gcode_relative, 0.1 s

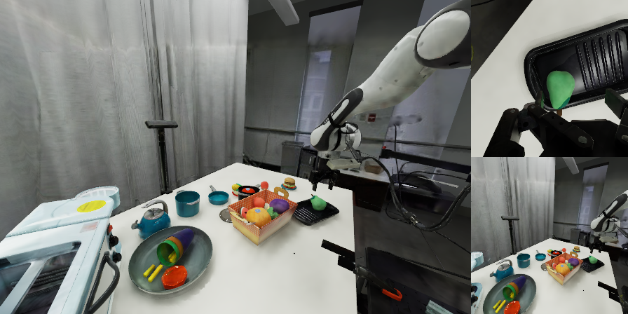R 389 -425 123, -2 0 -100, 68 74 -1, 87. Camera 318 437 490, 55 -79 -28, -81 -58 4

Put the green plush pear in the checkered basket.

G91 G1 X-0.1 Y-1.9 Z-0.7 A0.0 B0.0 C0.0 S87.6
